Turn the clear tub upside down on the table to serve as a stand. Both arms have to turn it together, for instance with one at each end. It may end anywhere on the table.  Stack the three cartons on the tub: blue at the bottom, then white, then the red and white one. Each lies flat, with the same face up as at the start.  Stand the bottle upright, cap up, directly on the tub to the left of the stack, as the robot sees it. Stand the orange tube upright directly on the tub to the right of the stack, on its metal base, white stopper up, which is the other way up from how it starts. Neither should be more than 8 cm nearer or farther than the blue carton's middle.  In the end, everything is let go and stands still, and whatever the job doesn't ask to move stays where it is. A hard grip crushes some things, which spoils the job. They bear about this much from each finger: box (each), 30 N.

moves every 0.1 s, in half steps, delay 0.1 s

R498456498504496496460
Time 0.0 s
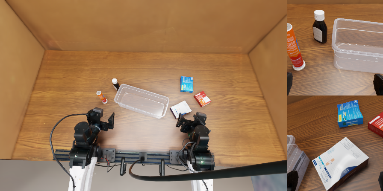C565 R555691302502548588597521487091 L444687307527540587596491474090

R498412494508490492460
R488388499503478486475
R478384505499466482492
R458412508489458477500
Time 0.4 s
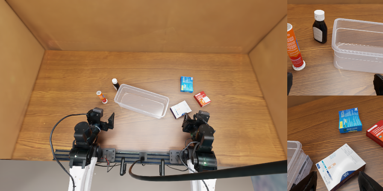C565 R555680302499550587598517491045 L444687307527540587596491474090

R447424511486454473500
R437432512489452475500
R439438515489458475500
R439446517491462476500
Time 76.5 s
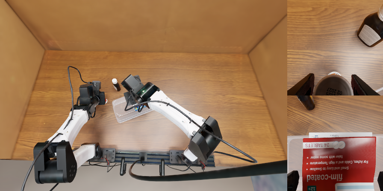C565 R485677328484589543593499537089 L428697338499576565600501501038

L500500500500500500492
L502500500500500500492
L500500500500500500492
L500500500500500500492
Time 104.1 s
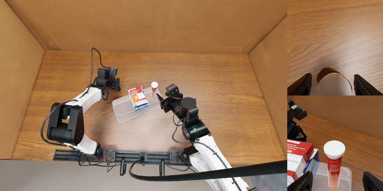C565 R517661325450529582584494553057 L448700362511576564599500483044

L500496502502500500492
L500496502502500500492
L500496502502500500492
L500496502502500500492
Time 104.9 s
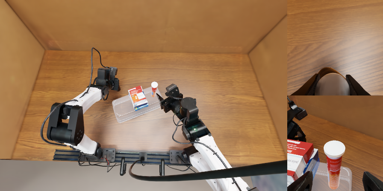C565 R517661325450529582584494553057 L448700362511576564599500483029

L503448510506500500506
L503400518512500499500
L512358507516504497500
L522322499524508497500
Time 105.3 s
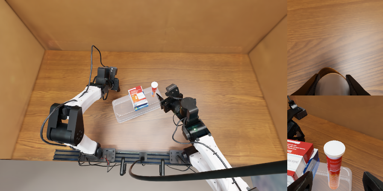C565 R517661325450529582584494553057 L448698361510579560599500483029

L520346503526508495500
L535360486526512495500
L544378461518516495500
L543386443514516497500
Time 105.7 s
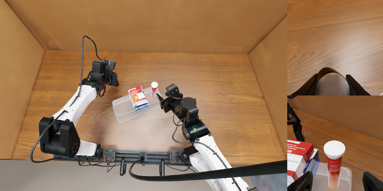C565 R517661325450529582584494553057 L451679356514576563598501478029

L535378446520514495500
L517410441512502495500
L504450432502492496500
L499474446500488498500
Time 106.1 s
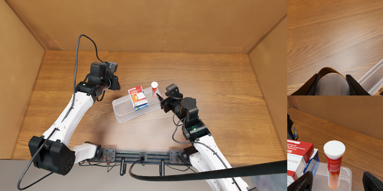C565 R517661325450529582584494553057 L455669346518575563596500472029

L501472444502490498500
L504468434502496498500
L510462423502500498500
L512456421506500496500
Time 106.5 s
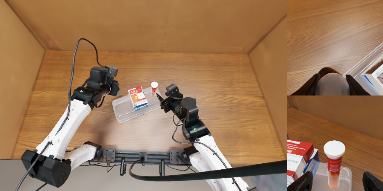C565 R517661325450529582584494553057 L457665336518576563596500472029

L514468421506500498500
L513480419504500498500
L512500429504500498500
L513514441508500496500
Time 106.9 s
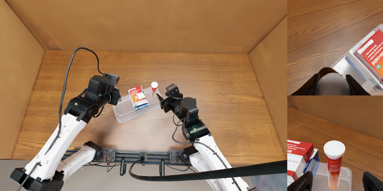C565 R517661325450529582584494553057 L461661323523574563594499466029

L502534466506502498500
L495540484504504500500
L492530496
L494526496
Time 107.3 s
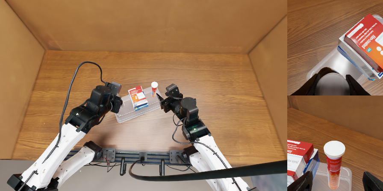C565 R517661325450529582584494553057 L462667318525574563593500463029

L494520500
L492514498
L492512498
L494508500
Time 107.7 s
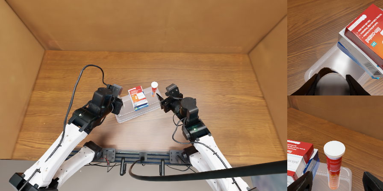C565 R517661325450529582584494553057 L462671318525574563593500462029

L494510500500498500500
L494512500
L494514502496498502500
L494520502494498502500
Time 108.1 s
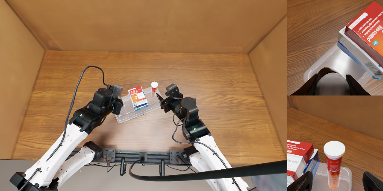C565 R517661325450529582584494553057 L463672318525574563593500462029

L496520504494498502500
L494512502
L494508500
L494504500
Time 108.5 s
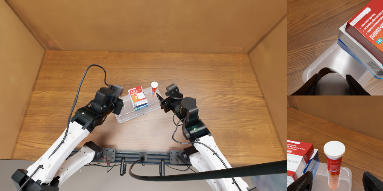C565 R517661325450529582584494553057 L463674319524576561593500462029

L494504500
L494504500
L494504500
L494504500
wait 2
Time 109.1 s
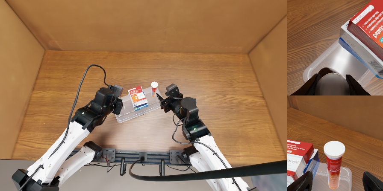C565 R517661325450529582584494553057 L462675319524576560593501463029

hold
hold
L500498500500500500531
L500498500500500500531
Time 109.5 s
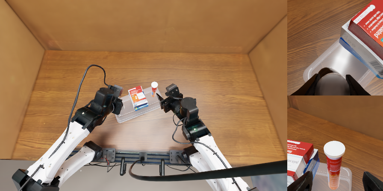C565 R517661325450529582584494553057 L462674319524576561593500463043

L500500498500500500516
hold
hold
L500504498
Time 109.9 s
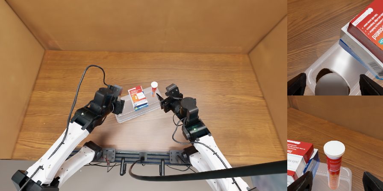C565 R517661325450529582584494553057 L462674319524575561593500463059

L496482492508500498500
L493460484516500491500
L498448472521506489500
L508456461519510489500
L504460458519510489500
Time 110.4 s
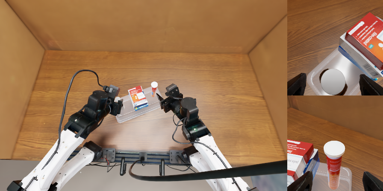C565 R517661325450529582584494553057 L461665316529565570593499462059

L498458456521510487500
L492452456523506485500
L492452458523508485500
L494462464519506487500
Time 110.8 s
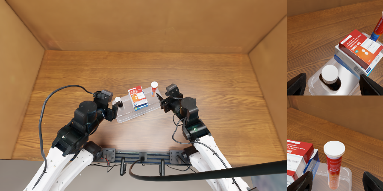C565 R517661325450529582584494553057 L459653309537548580591496460059

L496474470514506491500
L499496486504504498500
L502512498496502502500
L502522506492500504500
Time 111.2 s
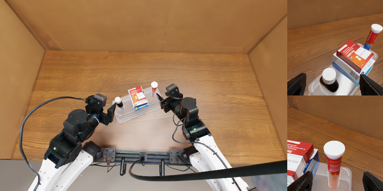C565 R517661325450529582584494553057 L458649307540541582591495459059

L502526508490500507500
L501530512488498507500
L501528510490498507500
L500522506492498504500
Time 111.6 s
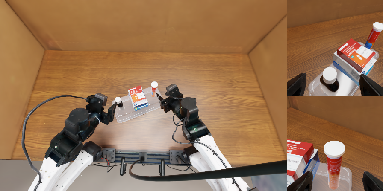C565 R517661325450529582584494553057 L458650308539543582591495460059

L500520504494500504500
L500518504494500504500
L500518504494500504500
L502518504494500504500
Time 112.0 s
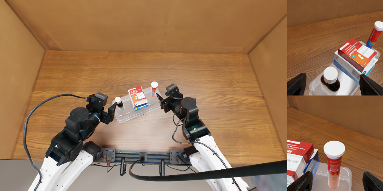C565 R517661325450529582584494553057 L458651308538543582591495460059

L502516502494500502500
L500510502
L500506500
hold
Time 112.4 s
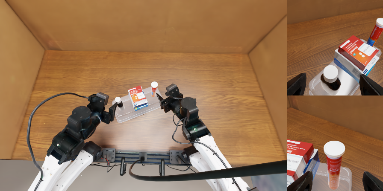C565 R517661325450529582584494553057 L458653308538545581592495460059

hold
hold
hold
hold
